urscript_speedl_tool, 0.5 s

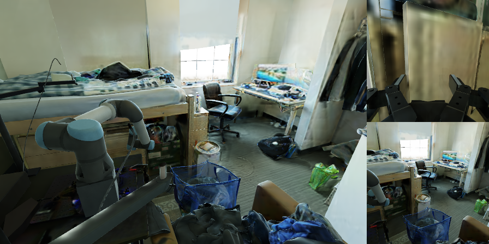R -481 753 1468, -29 54 79, 19 84 -50, 68. Camera 1434, 0 39 92, 100 0 0

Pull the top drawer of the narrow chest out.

speedl(in_tool([0.001, 0.023, -0.042, -0.20, 0.00, 0.00]), a=5)
rq_move(51)
